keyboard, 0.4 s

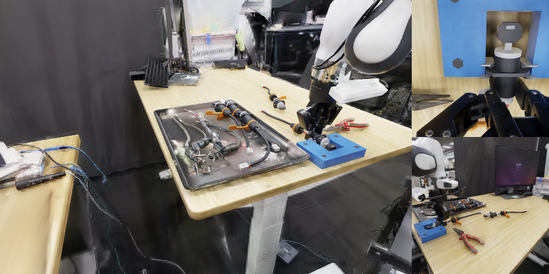R 299 322 580, -1 100 5, -93 1 -36, 27. Camera 346, -1 48 88, 100 3 0

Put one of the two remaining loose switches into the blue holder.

> x27
